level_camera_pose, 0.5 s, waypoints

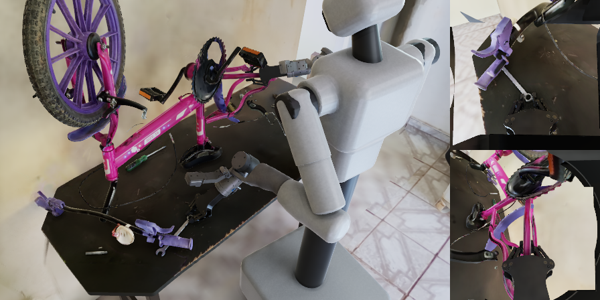R 84 740 1208, -98 19 0, -16 -82 55, 19. L -111 998 775, -70 66 -26, -35 0 94, 22. Camera 1012, 0 67 74, 100 0 0
R521685552402519500484418555019 L472749444430566474465500594022

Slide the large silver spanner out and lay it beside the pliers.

R521684556402519504486417554000 L474749446430567475466500594000
